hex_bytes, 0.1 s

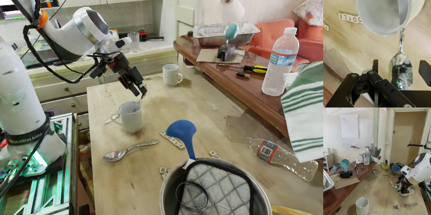R -101 384 660, 53 81 -23, -53 54 66, 66. Camera 496, -3 57 82, 100 5 0

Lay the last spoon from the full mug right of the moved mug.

7FD7FB7FB80080080041F
